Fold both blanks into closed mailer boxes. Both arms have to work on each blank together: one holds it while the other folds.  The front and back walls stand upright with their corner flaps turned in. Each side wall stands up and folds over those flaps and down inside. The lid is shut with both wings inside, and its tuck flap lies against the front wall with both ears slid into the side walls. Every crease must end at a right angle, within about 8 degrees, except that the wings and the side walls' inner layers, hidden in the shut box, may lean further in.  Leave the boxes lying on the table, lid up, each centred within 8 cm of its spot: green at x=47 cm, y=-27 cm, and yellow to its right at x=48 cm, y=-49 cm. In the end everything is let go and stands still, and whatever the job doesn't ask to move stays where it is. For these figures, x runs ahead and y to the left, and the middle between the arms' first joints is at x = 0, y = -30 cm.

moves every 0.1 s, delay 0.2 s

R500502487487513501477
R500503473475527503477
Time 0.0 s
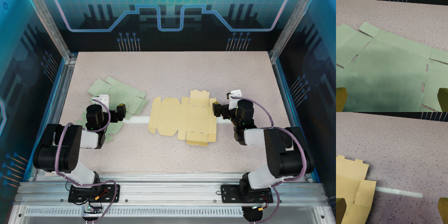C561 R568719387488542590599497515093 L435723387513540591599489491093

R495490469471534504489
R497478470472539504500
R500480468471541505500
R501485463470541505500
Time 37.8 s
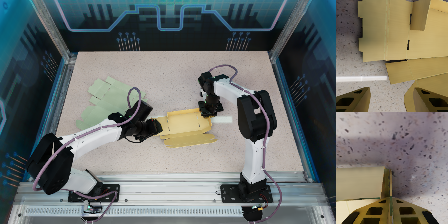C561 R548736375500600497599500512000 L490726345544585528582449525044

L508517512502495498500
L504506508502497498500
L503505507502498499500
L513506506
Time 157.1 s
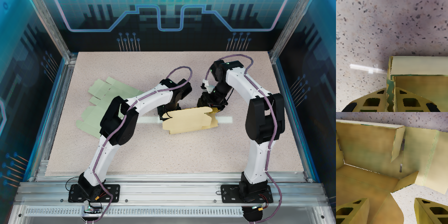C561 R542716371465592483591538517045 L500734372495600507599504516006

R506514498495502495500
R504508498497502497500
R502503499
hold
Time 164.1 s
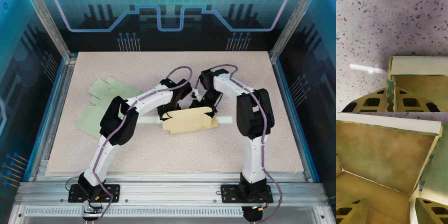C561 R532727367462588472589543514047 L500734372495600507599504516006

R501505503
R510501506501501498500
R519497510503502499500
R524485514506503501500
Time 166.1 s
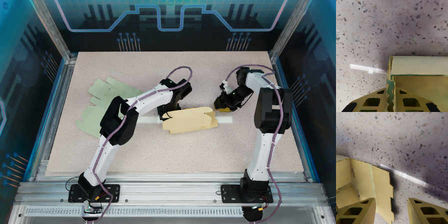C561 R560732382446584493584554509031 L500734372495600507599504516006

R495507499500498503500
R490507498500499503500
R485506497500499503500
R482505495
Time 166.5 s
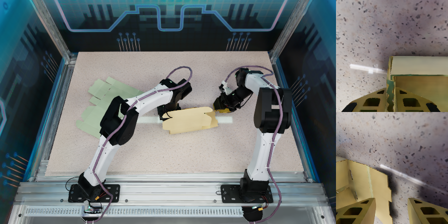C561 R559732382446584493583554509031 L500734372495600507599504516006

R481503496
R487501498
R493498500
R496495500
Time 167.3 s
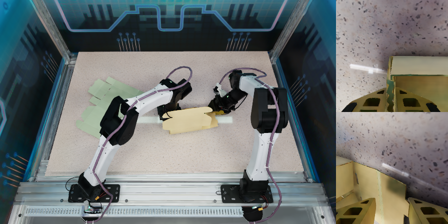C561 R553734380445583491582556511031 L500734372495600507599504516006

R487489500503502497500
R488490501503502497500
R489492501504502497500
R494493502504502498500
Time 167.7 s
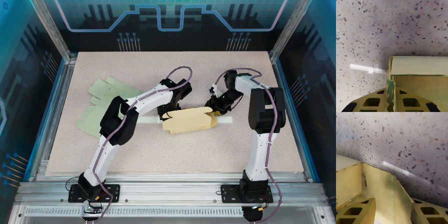C561 R548734379446583489583555511031 L500734372495600507599504516006

R499492502504502498500
R507494504504502498489
R511496505504501498489
R513497505504501498485
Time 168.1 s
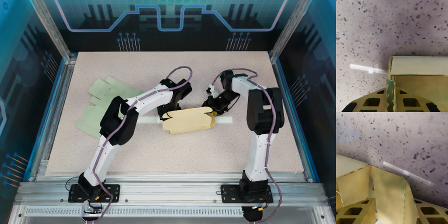C561 R546735379446583489583555511026 L500734372495600507599504516006

R513498505503501498490
R512498504503501499485
R510498503503501499489
R508498503503501498495
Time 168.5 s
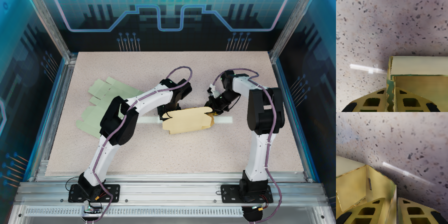C561 R547735379446584490583555511006 L500734372495600507599504516006

R506497502503501498500
R506497502
R506497502
R506496502
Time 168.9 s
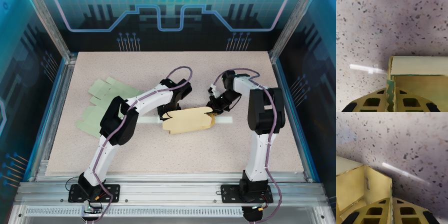C561 R548735379446584490583555511001 L500734372495600507599504516006

R505495503
R505495503
R504496503
R504497503
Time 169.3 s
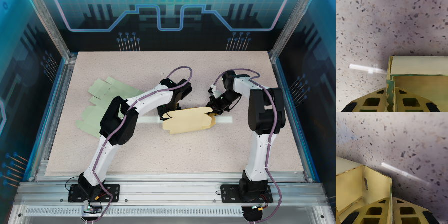C561 R548735379447584491583554511001 L500734372495600507599503516006

R504498503
R504499503
R503500503
R503500503
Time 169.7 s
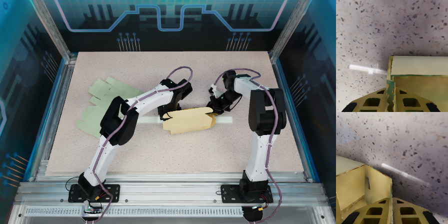C561 R548734379447584491583554511001 L501734372496600507599503515006

R502500503
R502500503
R501500503 L498500499
R501500502 L498500499
R500500502 L498500498
L498500498
R499497500500500498500 L498500499
R497494500500501495500 L497500499
R494491499500501491500 L498500499
R491487500501501487500 L498500498
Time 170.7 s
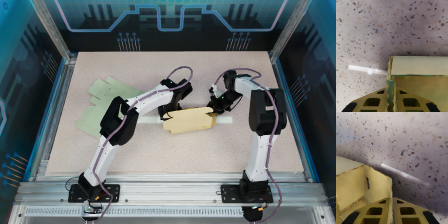C561 R549734379447585492584553511001 L501734372496600508599502515006

R486484499502501485500 L498500498
R482483498502501484500 L497500498
R479484498502501484500 L497500498
R476485498502501484500 L498500498
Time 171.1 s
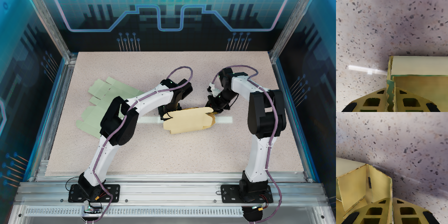C561 R547731379461592494591540512001 L501734372496600508599502515006

R476487498502501487500
R476489498502501490500
R477491498501501494500 L502500502
R477493498501501496500 L502500502
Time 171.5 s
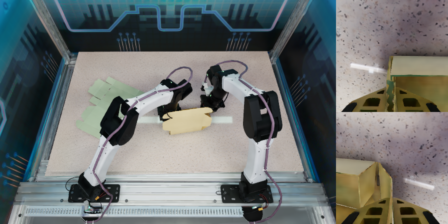C561 R543728378476597496596524513001 L500734371494600506599505516006

R480494498 L502500502
R482496499 L502500502
R484497499 L502500502
R484497499 L502500502
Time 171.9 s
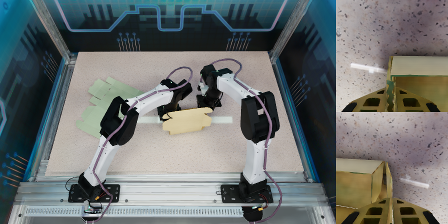C561 R541727378481598497597520514001 L500734371494600506599505516006

R484497499 L502500502
R484497499 L502500502
R486497499 L502500502
R490498500 L502500502
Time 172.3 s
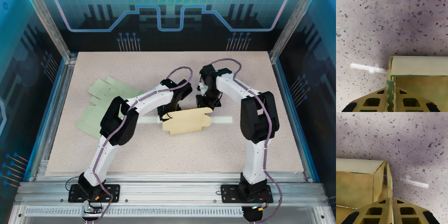C561 R539727377481598497597519513001 L500734371494600506599505516006

R495500501 L502500502
R497500502 L502500501
R498500502 L502500501
R498501501
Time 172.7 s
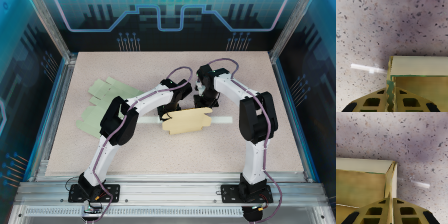C561 R538726377481598497597519513001 L500734371495600507599504516006

R498501500
R499502500
R499502500
R499502500
R499502500
R499502499
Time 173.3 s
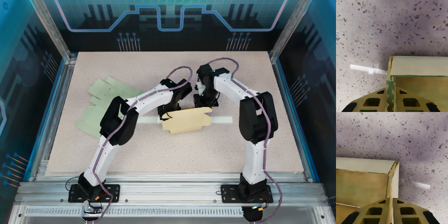C561 R537726377480598498597520513001 L500734372495600507599504516006

R499502499
R500502499
R500502499
R500502499499500500520
R500502499499500500520
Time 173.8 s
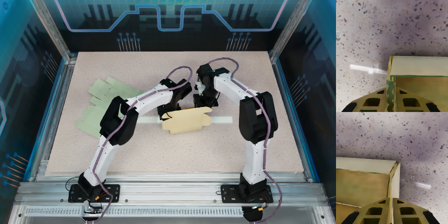C561 R537726378480598498597520513001 L500734372495600507599504516006

R502502499499500499531
R504503495498500496519 L502500501
R505502494497500495509 L504500502501500498514
R506501495498500494500 L505500502501500496511
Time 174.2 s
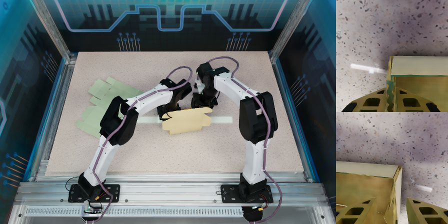C561 R536725379478598500597522513038 L500734372495600506599504516006

R507501488496500489500 L508499504502500494506
R508502480494500484500 L511499505503501492500
R507503474493500482500 L514496507505501483500
R508504472492500481500 L515492510508501474500
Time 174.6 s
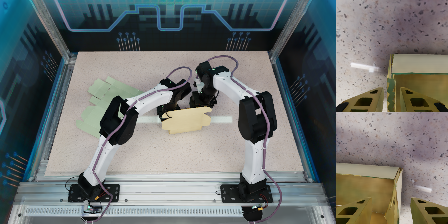C561 R535724380480598501597520513038 L500735371495600505599504516017

R511504478493500484500 L514485511510500468500
R512503485495500488500 L516477517512500464500
R514502489496501491500 L516478518512500465500
R513502490496500492500 L515480516512500467500
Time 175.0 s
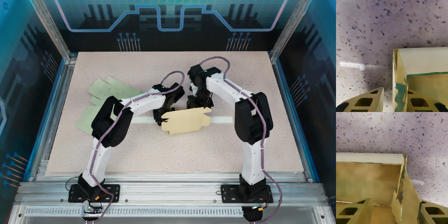C561 R533724375490599497598511514038 L498738367513599504598487517017

R512502490496500493500 L517480516511500474500
R512502491496500493500 L519479517511501481500
R510502492497500494500 L520479518510501486500
R507502494498500496500 L516480516509501489500
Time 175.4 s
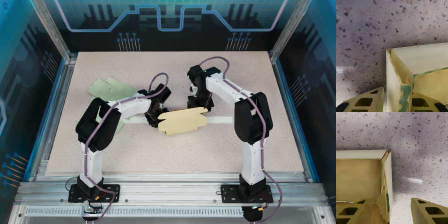C561 R534724374492600496599509514038 L497738367530595506593469519017

R504501496499500497500 L513481513508501491500
R501501497 L512482513508501492500
R500501498 L510483512508501493500
L508487510506500494500
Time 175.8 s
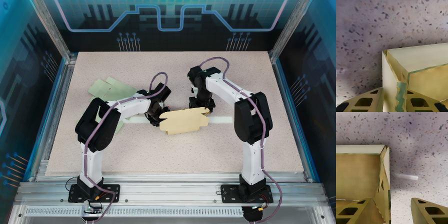C561 R536725373496600494599504513038 L499737369535593509592464517017

L504493506504500497500
L501499503
hold
hold
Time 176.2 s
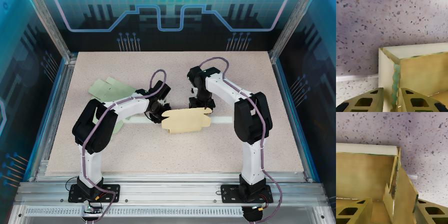C561 R536725373497600494599504514038 L502733371541590514589458514017

hold
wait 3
R501508499500504499500
R502516498501507497500
R502525497501506497500
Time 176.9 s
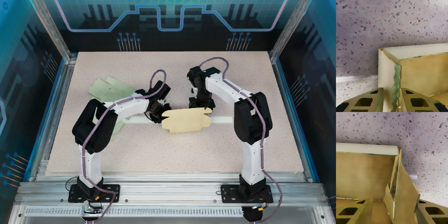C561 R536725373497600494599504513038 L502733371541590514589458514017

R501531498502504498500
R500522502502502500500
R499512505503501500500
R500504508504499501495
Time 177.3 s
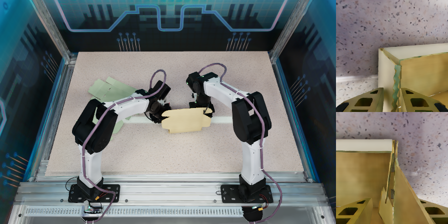C561 R537732369500600491600500508038 L502733371541590514589458514017

R503502508503499501495
R503502506503499501490
R503502505502499500490
R502502504502499500490
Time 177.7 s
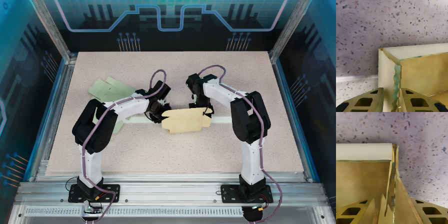C561 R537733370500600492600501508030 L502733371541590514589458514017

R503501504502499500490
R503501505502499500490
R503501505502499500491
R502501504502499500493
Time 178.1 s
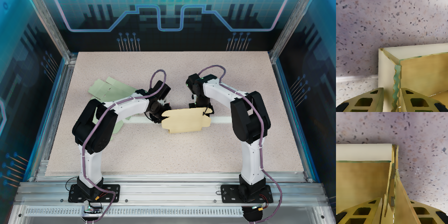C561 R537733370500600492600501508014 L502733371541590514589458514017

R502501503502499501495
R502501502501499501495
hold
hold
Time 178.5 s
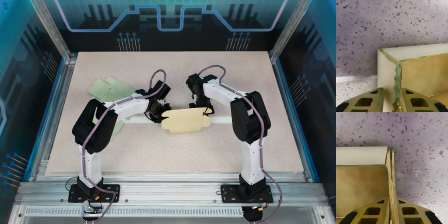C561 R538733371501600493600500508003 L501733371541590514589458514017

hold
hold
R500500501501500501505
hold
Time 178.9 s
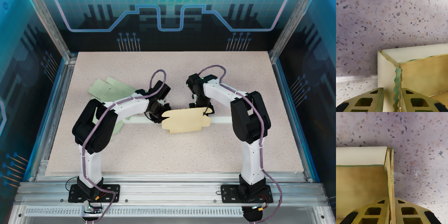C561 R538733371501600493600500509003 L501733371541590514589458514017

hold
hold
hold
hold
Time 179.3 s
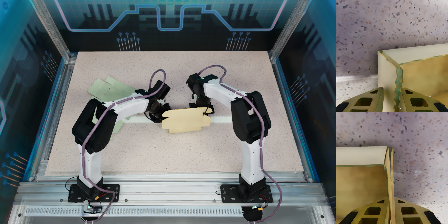C561 R538733371500600494600501509003 L501733371541590514589458514017

R500500500500500500528
R500500500500500500528
R500498500499500500516
R499497500
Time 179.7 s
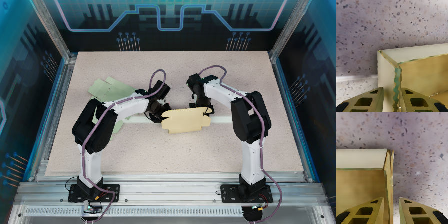C561 R538734371500600494600501509030 L501733371540590514589458514017

R499497500
R499497500
R498497500
R497497499
R494484503500499509518
R492472506501499516518
R492460511502500521509
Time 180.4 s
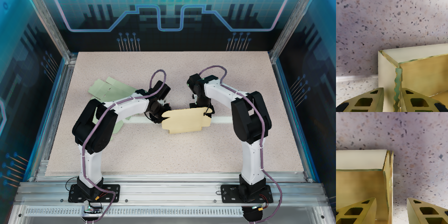C561 R538734371499600495600502510039 L501733371540590514590458514017

R490449514505501525500
R488456510505500520500
R488469503504499513500
R484481498501498512500
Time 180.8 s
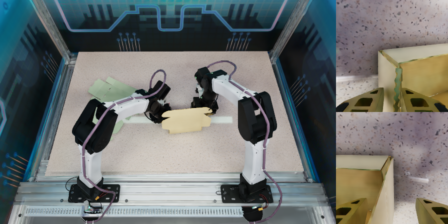C561 R538725376481598498598519507048 L501733371540590514590458514017

R482484497499498513500
R480485498500499511500
R481485499501499507500
R481488499501500504500
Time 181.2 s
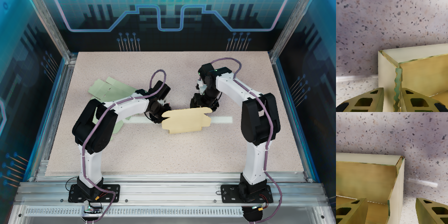C561 R536723376474597497596526508048 L501733371540590514590458514017

R479490499502500503500
R478495497
R479498497501501501500
R482501500
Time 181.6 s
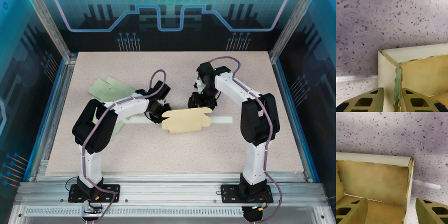C561 R532721376473596497596527509048 L501733371540590514590458514017

R483504502501502500500
R485507503
R487510505502501499500
R489511505
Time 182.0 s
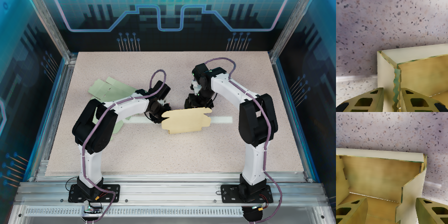C561 R529722374474596496596527509048 L501733371540590514590458514017

R490512505
R492513505502502499500
R493515503
R494514500
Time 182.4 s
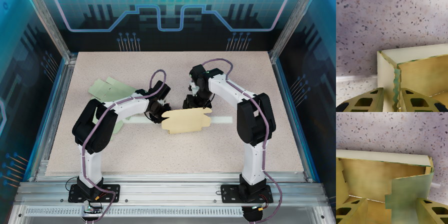C561 R528723375474597497596526510048 L501733371540590514590458514017

R495512498500501499500
R496503497
R496495496499501498500
R496487497
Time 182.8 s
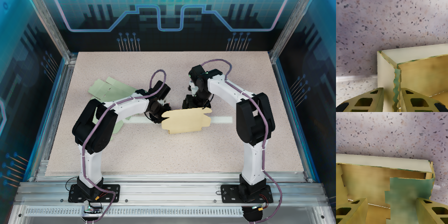C561 R528724375475597498596525510048 L501733371540590514590458514017

R495480499
R495483500
R497490499
R508500496500501492495
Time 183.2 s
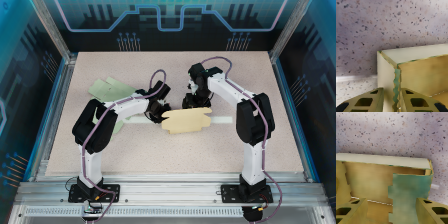C561 R527720376475597499596525510048 L501733371540590514590458514017

R519505497502501486495
R525507498503501482490
R527509498502501481490
R519507495501501486493
